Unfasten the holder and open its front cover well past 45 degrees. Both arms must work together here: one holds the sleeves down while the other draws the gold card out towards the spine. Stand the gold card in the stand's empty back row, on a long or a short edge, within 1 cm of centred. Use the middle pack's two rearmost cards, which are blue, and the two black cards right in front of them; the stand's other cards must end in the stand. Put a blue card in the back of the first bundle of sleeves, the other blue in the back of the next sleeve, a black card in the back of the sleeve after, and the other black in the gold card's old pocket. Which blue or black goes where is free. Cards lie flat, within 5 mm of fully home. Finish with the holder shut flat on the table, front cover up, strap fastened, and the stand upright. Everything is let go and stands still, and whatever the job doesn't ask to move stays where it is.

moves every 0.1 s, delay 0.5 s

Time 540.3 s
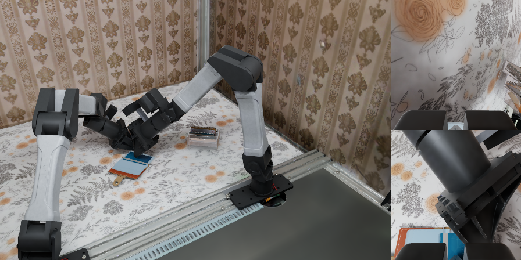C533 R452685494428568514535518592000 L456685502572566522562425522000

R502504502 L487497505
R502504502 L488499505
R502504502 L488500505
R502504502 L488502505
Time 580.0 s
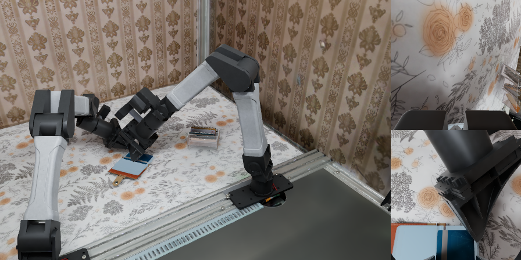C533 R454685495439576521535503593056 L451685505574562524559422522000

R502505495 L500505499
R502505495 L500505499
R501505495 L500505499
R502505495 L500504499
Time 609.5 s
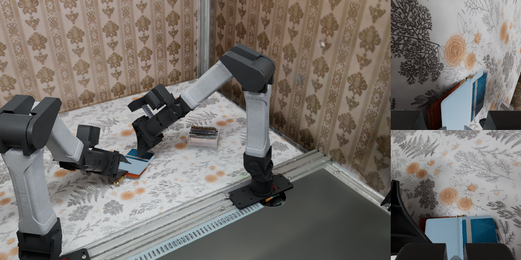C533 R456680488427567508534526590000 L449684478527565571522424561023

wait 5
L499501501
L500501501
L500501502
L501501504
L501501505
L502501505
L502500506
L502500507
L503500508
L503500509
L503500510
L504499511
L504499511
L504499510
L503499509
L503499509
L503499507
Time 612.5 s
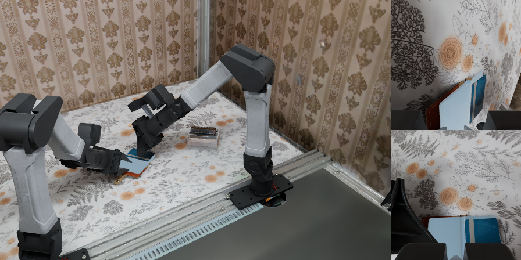C533 R456680488427567508534526590000 L450684480527565571522424561023

L501497502
L501496501500502500500
L502495501
L502494501
L502493501
L502492501
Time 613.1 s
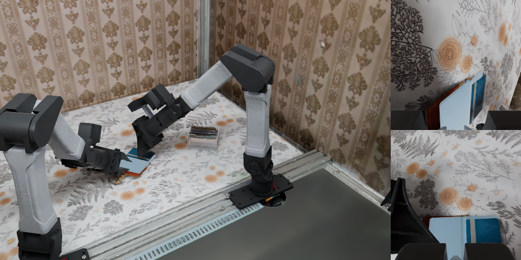C533 R456680488427567508534526590000 L450684481527565571522424561023

L502491501
L502490501
L501489501
L501488502502502499500
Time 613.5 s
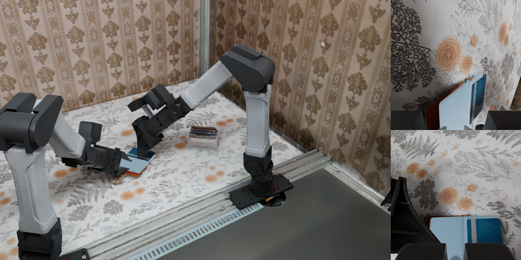C533 R456680488427567508534526590000 L450684481527566570523425562023

L502488502503502499500
L502488501503502499500
L502489501503502499500
L502488501503502499500
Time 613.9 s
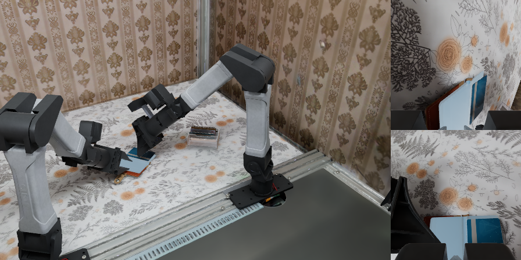C533 R456680488427567508534526590000 L450684481527567569523426563023

L502488501503502499500
L502489501503502499500
L502491501503501499500
L501495500
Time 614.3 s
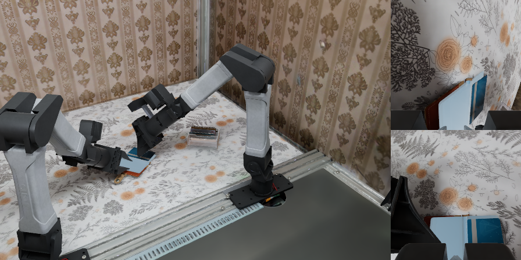C533 R456680488427567508534526590000 L450683481527567569523426563023

L501498499
hold
hold
hold
hold
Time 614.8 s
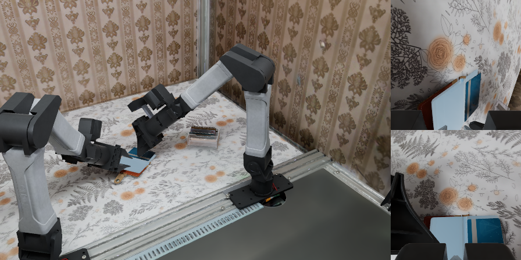C533 R456680488427567508534526590000 L450681482528566570524425561023

L500502499
L500502498
L500502498
L500503498
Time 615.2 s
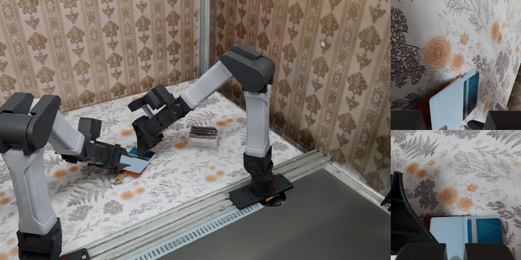C533 R456680488427567508534526590000 L450680482528565571524424561023

L500503498
R498501503 L498502494
R497502505 L497502491
R495503507 L495502488
R495505508499501499500 L494502488
R495508510 L494502488
R497511510498502497500 L493502488
R499514508498501497500 L495503491
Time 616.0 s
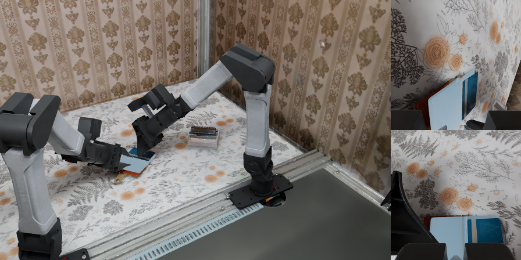C533 R456680488426567508534526590000 L450680482528565571523424560023

R500516506499501497500 L496505493
R500517505499501497500 L498505495
R499517505 L498505496
R500515505499501497500 L498504497
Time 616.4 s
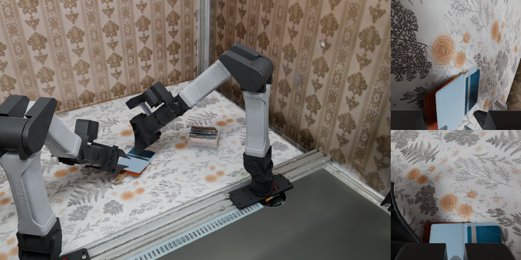C533 R454678490425566509534526591000 L449679479528564571523423560023

R501513504 L498504497
R501511504 L498504497
R501511504 L498503498
R501513504 L499502499
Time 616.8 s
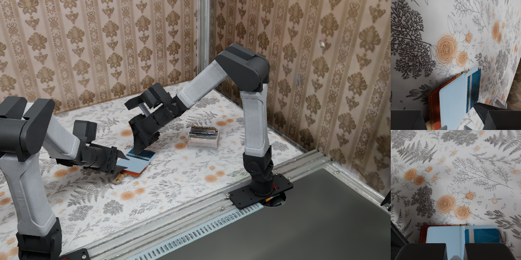C533 R453680491426566509534526590000 L449679477528564571523423560023

R502514504
R503515504
R503515503499501497500
R504515503499501497500
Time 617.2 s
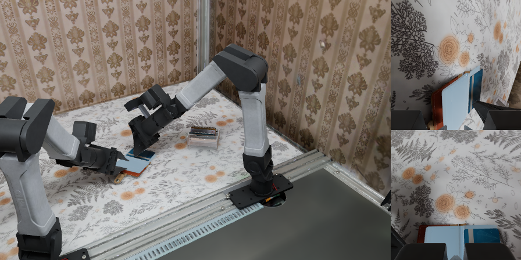C533 R453681491426567509534526590000 L448680477528565571523424561023

R504516503498501497500
R505516502498501497500
R506517502498501496500
R506517502498501496500
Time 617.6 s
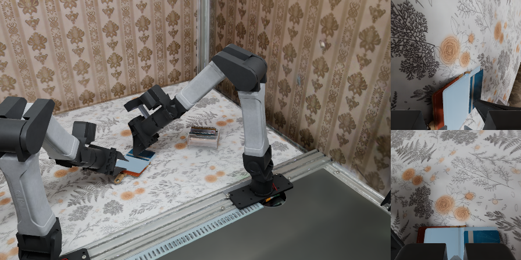C533 R452681491425566509534526590000 L448680477528565571523424561023

R506518502498501496500
R506517502498501496500
R506516502498501496500
R507516501498501496500
